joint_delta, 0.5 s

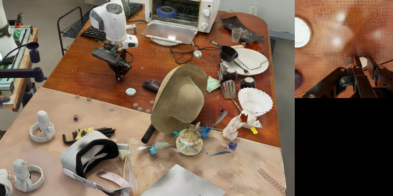R joints 30 49 -32 -122 63 154 -102, 516 -77 14, 2 0 -100, -77 64 -1, 18. Camera 560 -1400 1009, 5 76 -65, 100 -6 0

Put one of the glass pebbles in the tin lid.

R526477467482483479538490
